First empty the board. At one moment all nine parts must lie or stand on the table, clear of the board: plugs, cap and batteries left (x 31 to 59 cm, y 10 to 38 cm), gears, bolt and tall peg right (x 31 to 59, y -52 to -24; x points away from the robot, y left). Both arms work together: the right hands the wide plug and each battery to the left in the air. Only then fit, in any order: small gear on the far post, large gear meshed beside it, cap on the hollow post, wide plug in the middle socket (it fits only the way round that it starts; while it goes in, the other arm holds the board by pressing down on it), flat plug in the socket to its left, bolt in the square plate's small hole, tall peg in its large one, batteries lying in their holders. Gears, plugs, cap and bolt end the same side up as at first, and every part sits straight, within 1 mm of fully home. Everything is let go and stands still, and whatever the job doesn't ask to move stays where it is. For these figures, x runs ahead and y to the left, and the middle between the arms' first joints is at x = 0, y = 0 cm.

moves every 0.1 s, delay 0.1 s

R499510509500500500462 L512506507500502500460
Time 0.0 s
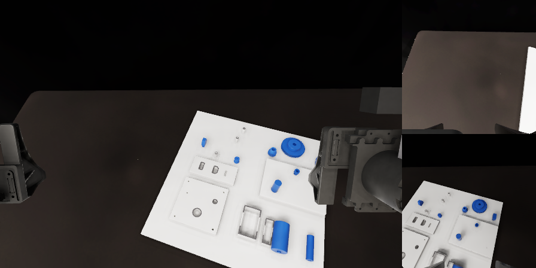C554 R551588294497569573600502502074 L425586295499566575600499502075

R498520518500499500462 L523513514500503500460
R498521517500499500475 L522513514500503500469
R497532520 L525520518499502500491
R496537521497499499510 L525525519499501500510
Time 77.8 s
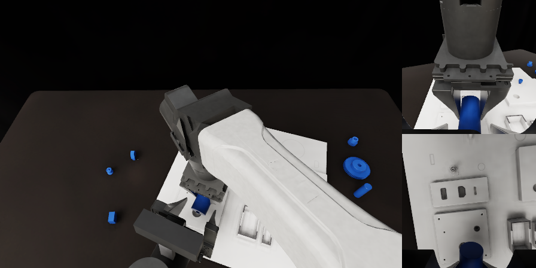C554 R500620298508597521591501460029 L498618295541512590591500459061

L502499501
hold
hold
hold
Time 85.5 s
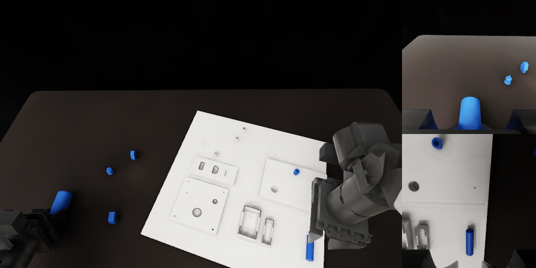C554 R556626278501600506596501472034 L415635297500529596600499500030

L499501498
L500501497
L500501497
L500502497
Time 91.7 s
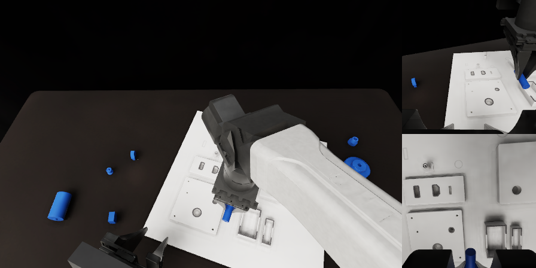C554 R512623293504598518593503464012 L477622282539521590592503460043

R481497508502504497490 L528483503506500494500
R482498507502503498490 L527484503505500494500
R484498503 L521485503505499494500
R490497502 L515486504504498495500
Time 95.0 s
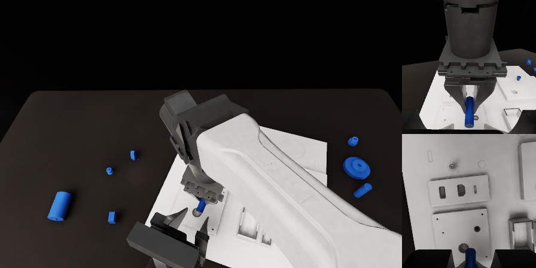C554 R500622298509598520591500460012 L496619291541512591591499459043

L504502509
L503503509
L503504508
L502504506
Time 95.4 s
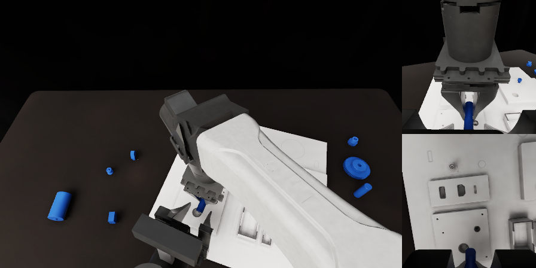C554 R500622298509598520591500460012 L498619294541512591591498459043

L501504503
L500503502
L499502502
L499502502
L499503502
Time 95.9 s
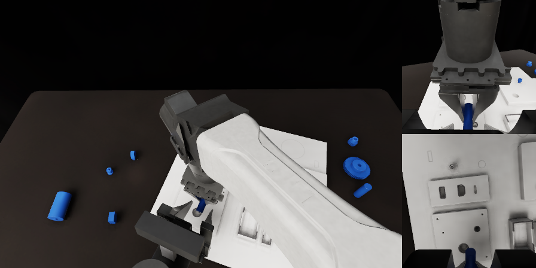C554 R500622298509598520591500460011 L498620295541512590591498459043

L499503501
L500502500
hold
hold
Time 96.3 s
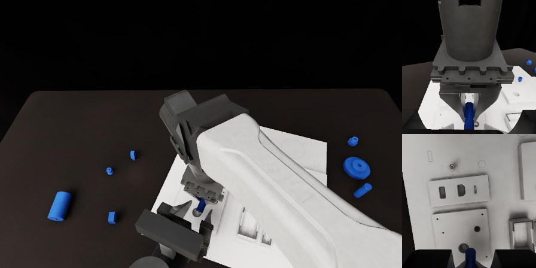C554 R500622298509598520591500460011 L498620295542512590591499458043

hold
hold
L499500500501499500460
L499500500500499500460
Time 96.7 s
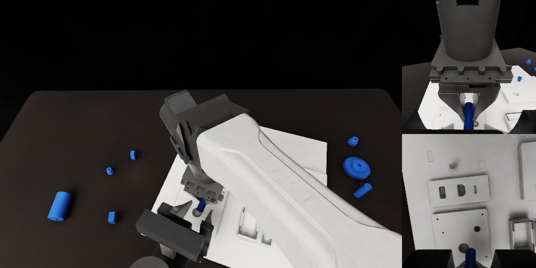C554 R500622298509598520591500460011 L498620295542512590590500457037

L499500500500499500470
L500501499500500500489
L500501499500500500489
L500501500500500500489
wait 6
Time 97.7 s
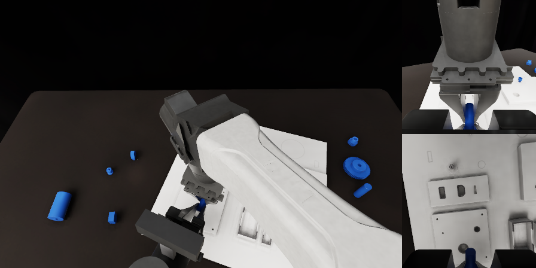C554 R500622298509597520591500460011 L498620295542512590591500458012

R500500500500500501526
R500500500500500501526
R500500500500500500524
R501500498
R502500497
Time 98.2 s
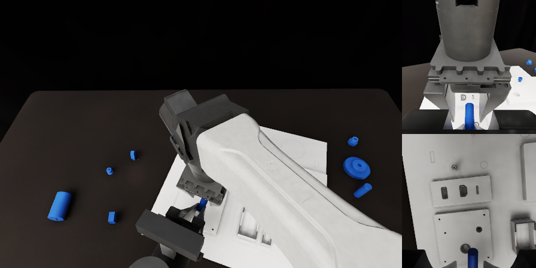C554 R499622298508597521591502460038 L498620295542512590591500458012

R502500498
R502500498
R502500498
R503500498
R502500498
R501486495
R499472493
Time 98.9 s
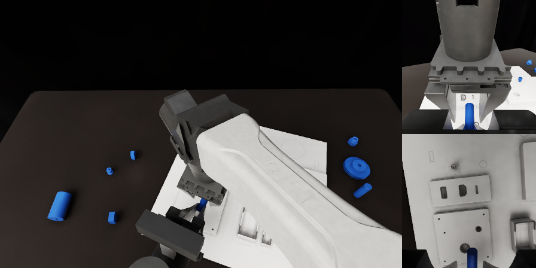C554 R500622298508598520591501459037 L498620295542512590591500458012

R504460493502499499500 L494500488
R510455494504497499500 L488500477
R526472497507495498500 L476499478499498500490
R538484502510493497500 L470492485500495499490
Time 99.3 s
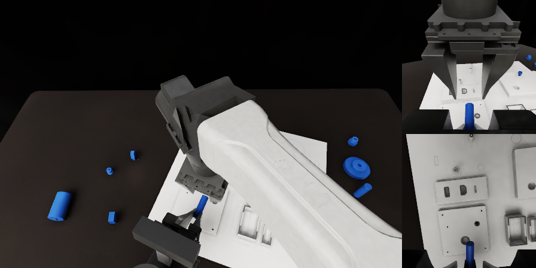C554 R500614297508597522592501460037 L495623291543515589590501457012

R546494509513491497500 L465487495500492497490
R535497514512493497500 L473491499500493498490
R531500521514491498500 L466497503497491500490
R529501523515490499500 L461502505496491501490
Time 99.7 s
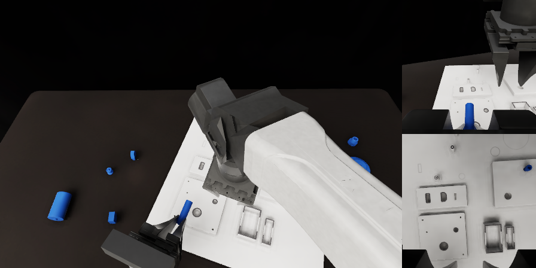C554 R513614296511596527593500464037 L487619289539512591592499461012

R536502522516489499500 L452503505494490502490
R530496520515491499500 L464504502495493502490
R530495523516491499500 L467505501494494502490
R529496524517489499500 L466507500494495502490
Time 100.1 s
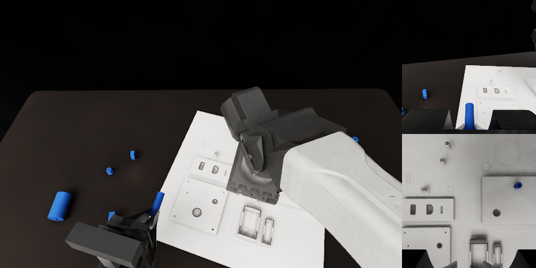C554 R524618299510593535595501470037 L474617292528513595596499472012

R535500523517488498500 L458508501493493502490
R529498519514491499500 L466507500494495502490
R528496521516490499500 L469507499494496502490
R527496523517487499500 L467508499493496502490
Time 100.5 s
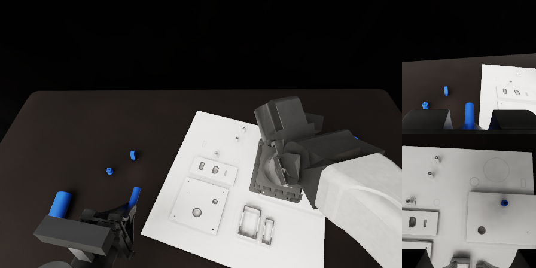C554 R535621303510589544597501476037 L462617294519516597598499481012

R533498522519486498500 L460509500492494502490
R527495520516488498500 L468508499493495502490
R526494521516489498495 L470509498493496502490
R523493522517488498495 L469509498493496502490
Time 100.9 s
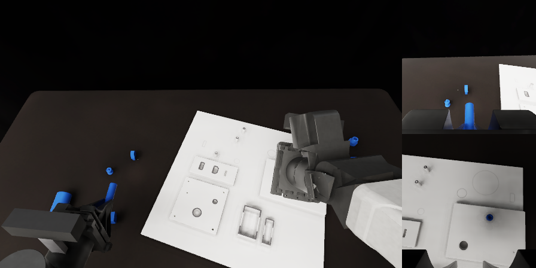C554 R545625306508584553599501483035 L450616296511519598599498490012

R527495521517487498500 L461507500493495502490
R521493516514490498500 L471505499494496502490
R519492517513490498500 L476510500494498502490
R515490517514490498500 L477515501495498502490
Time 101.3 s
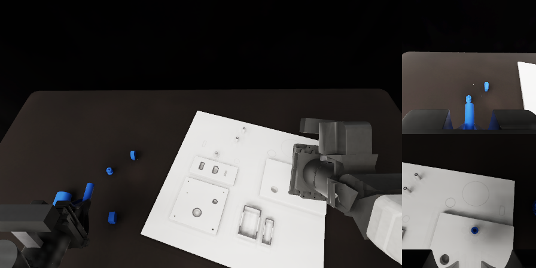C554 R554627310506579561599501489031 L438618296502524597600498498012

R510491513511491499500 L480524502496498502490
R507491508508494499500 L486530502497499501490
R501490506507495499500 L497522500
R498490505506496499500 L501515500502503500490
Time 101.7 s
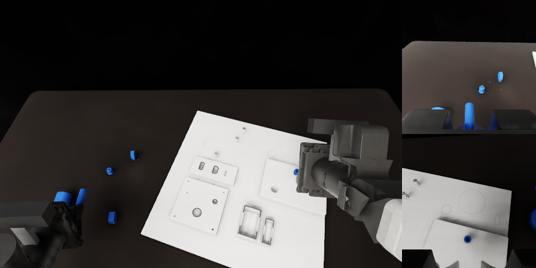C554 R557627312503575566600501495031 L431627296498531595600500502012

R498491503505497500500 L501506503505502500490
R498492502504497500500 L501507504505501500490
R499493502504498500500 L501508502504501500490
R500494501503499500500 L501504502504501500490
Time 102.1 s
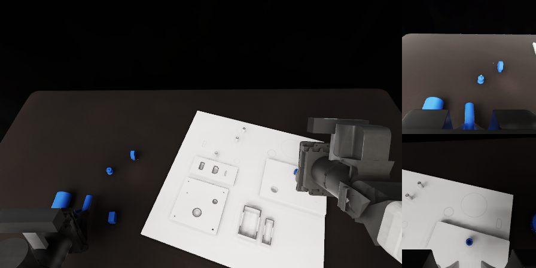C554 R557626313501573568600501497031 L431634296500532595600500501012

R500497501 L501498503505501500490
L501497503505501500490
L500500502504501500490
R501502499 L500502500
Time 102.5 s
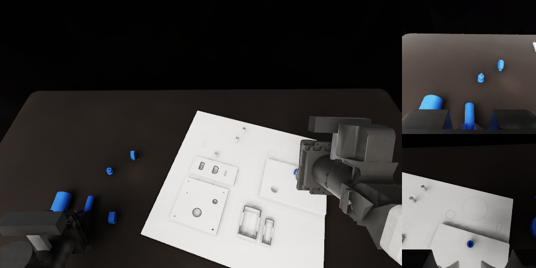C554 R557624314501572570600501498031 L432635297500530596600499501012

L500504500
L500503500
L500503500
L500503499
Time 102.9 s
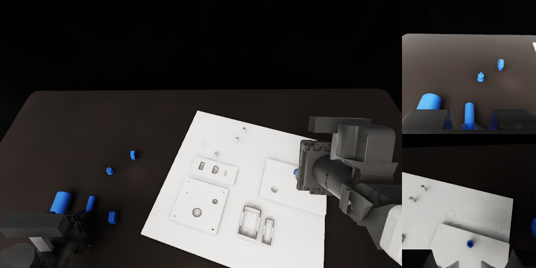C554 R557624314501572570600501498031 L432637297500528596600499500012

L500503498
L500503497
L500503497
L500503497
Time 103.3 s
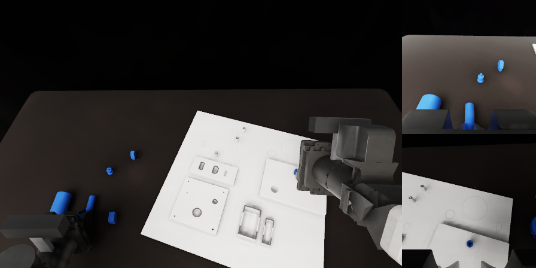C554 R557625313501572570600501498031 L432637297500527596600499500012

L500503498
L500503498
L500503498
L500503498
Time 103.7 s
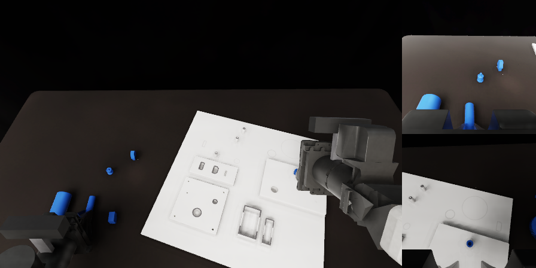C554 R557625313501572570600501498031 L432637297500527596600499500012

L499502499
L500503499
L500503499
L500502499
L499502499
L499502499
L499502499
L500502499
L500502499
L500502499
L500502499
L499502499
L500502499
L500502499
L500502499
L500502499
R500505508 L500502499
R501509515 L500502499
R501509516 L500502499
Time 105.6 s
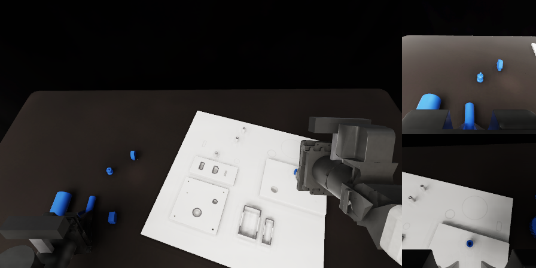C554 R557626314501572569600501498031 L432637297501527596600499499012

R501506520 L500502499
R501499523504500500500 L500502499
R501496526505500499500 L500502499
R501494522505500499500 L500502499
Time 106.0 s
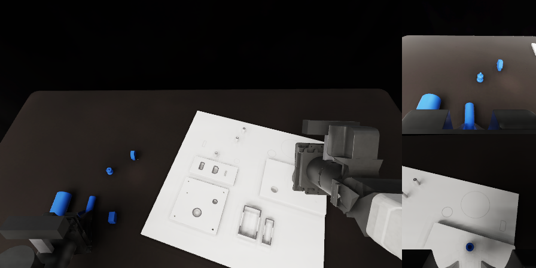C554 R557631315501575566600501498031 L432637297501527596600499499012

R501496517504500500500 L500502499
R500498514504500500500
R500500514504500500500
R500501513504500500500
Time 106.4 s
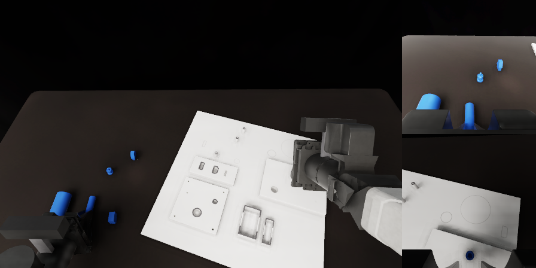C554 R557632318501574567600501498031 L432637297501527596600499499012

R500503511503500500500
R500503510
R500502508
R500501506
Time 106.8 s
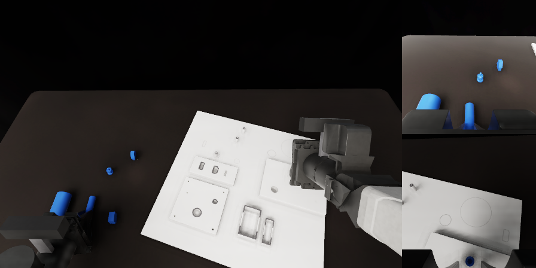C554 R557634320501574568600501498031 L432637297501527596600499499012

R500499506
R500499505
R500500505
R500500505
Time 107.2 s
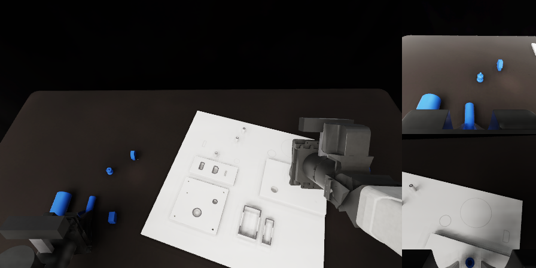C554 R557634320501573568600501498031 L432637297501527596600499499012

R500500504
R500499503
R500498503
R500498503
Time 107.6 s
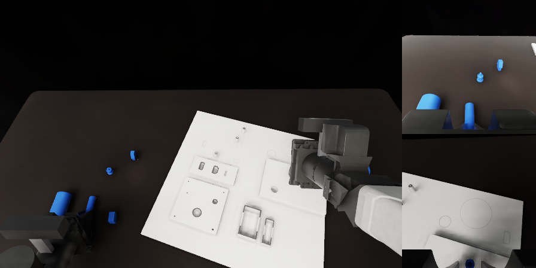C554 R557634321501573568600501498031 L432637297501527596600499499012

R500498502
R500498502
R500498502
R500498502
R500498501
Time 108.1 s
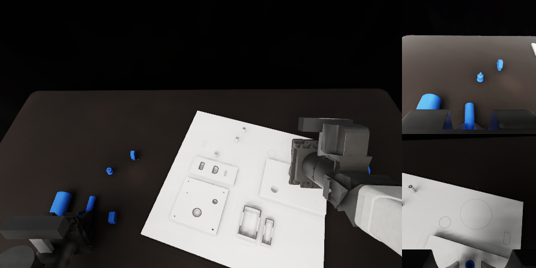C554 R557634321501573569600501498031 L432637297501527596600499499012

hold
hold
hold
R500500500500500500469 L500489503504500500514
R500500500500500500469 L501478507508500499514
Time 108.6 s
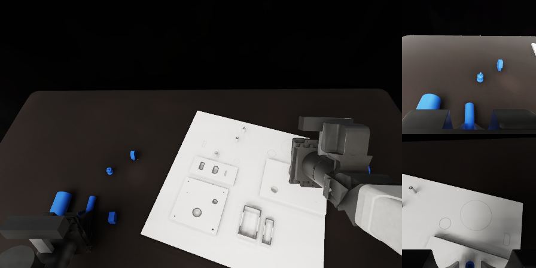C554 R557634321501572569600501498025 L432637297501527596600499499012

R500500500500500500482 L501478507508500499514
R500500500500500500491 L501475509510500499500
R500500500500500500491 L501475510511500499500
R500500500500500500491 L501475511511500499500
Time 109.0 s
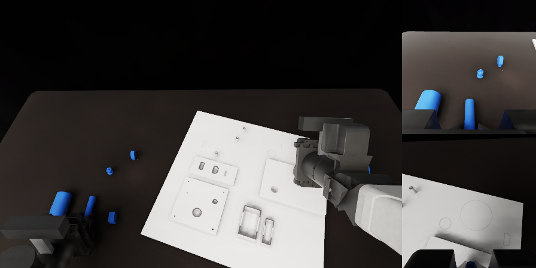C554 R557634321501572569600501498009 L432638296501530595600500499026

R500485503502500500491 L501475511511500499500
R500470506504500500491 L501475511511500499500
R500468506504500500491 L501475511511500499500
R502452504504503499491 L501463508511500499500
R505436502505506499491 L501453505510500499500
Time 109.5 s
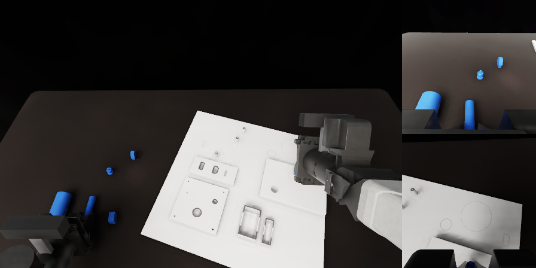C554 R557631321501574568600501498009 L432636296501529596600499499026

R517443492505509499491 L501447503506501499500
R527462478504512500491 L501456500499501500500
R536491464498513500491 L501469498491501501500
R539513456493513500491 L502488501484502501508
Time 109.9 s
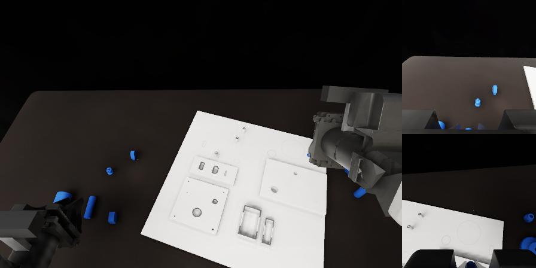C554 R562613323506566575600501491009 L432617298501517599600498499026

R536521455492512501491 L503501504480503502508
R533517456494511501491 L504508508479504502505
R522508468497508500491 L503510505483503502500
R522504471498507500491 L503513507486503501500
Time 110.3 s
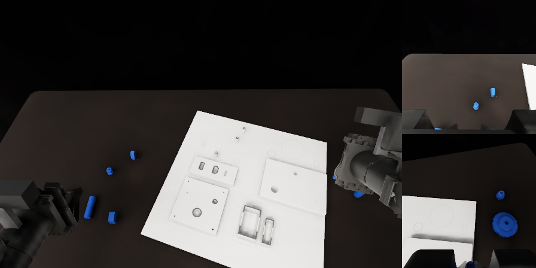C554 R575619312515571569597501478009 L433612300503530595600499498034

R523505471499507500491 L503516510488503501500
R527508465498508500491 L504515516489503501500
R529514465498508500491 L505511522490503501500
R525517469499507500491 L506508527490503501500
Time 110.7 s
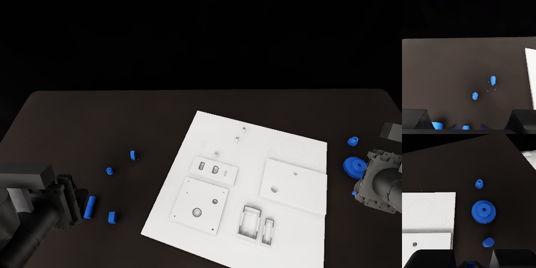C554 R584621303522572566595501468009 L433618302504545589600500496033

R514520480 L507512531488503501500
R505520489 L507517529487504501500
R499515497502498499491 L507520524487504501500
R498511500502497499491 L506517516490503501500
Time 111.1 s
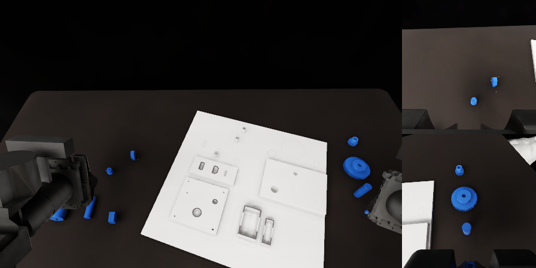C554 R590628297526574563592500462009 L435622311505556582600500494033

R498512499 L505514514492503500500
R497514497 L505510514493503500500
R497515496 L504509516495502500500
R497514495 L504506514497502500500
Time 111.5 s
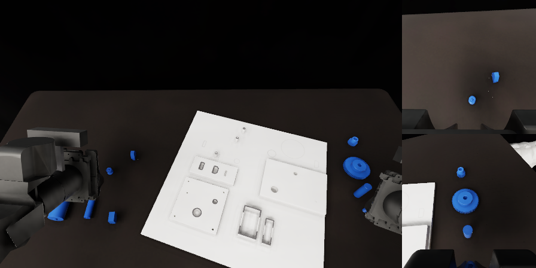C554 R590629298526572565593500463009 L436627314506565576600500492033

R497514495 L503504510
R497514495 L503502508
R497514495 L503499509
R497515495 L503498510
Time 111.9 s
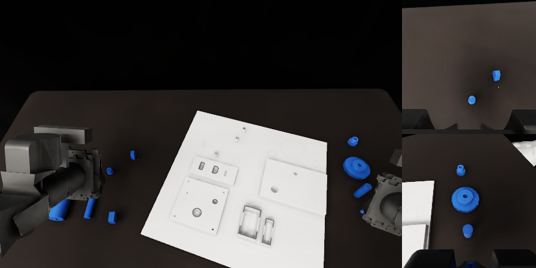C554 R590631298526572565593500463009 L436629314506568573600500492033

R497515495 L502498511
R497513494 L502498511
R497511494 L502497510
R497509494 L502497508
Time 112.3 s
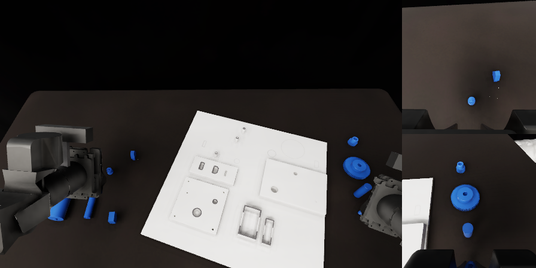C554 R590634298526572565593500463009 L436629315507569572600500491033

R497508495 L501496507
R497508494 L500496506
R496509493 L500497504
R497507494 L500498502
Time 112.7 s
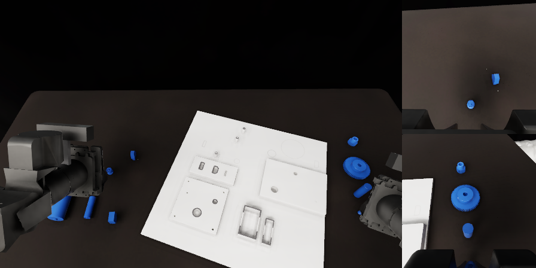C554 R590634298525572565593500463009 L437629316507567574600499491033

R498504496
hold
hold
hold
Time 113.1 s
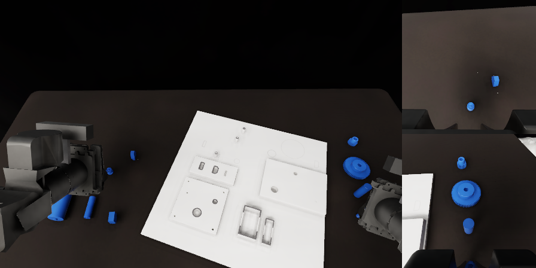C554 R589635297525572565593500464009 L437628317507566574600499491033

hold
hold
hold
R499501499
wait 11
R500500500501500500515 L502505508
R501498502501500499515 L504509517
R501498502501500499515 L504513523
R502495505 L504513525500501500500
R503479506504500499500 L504510519
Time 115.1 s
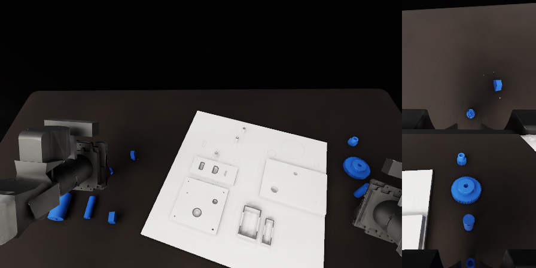C554 R589637296524573564593500464025 L437632321507568573600499491033

R503464506505500498500 L504508514
R503460507505500498500 L503504509503501500500
R504447509507500497500 L503504507
R503441509506500498500 L503505505
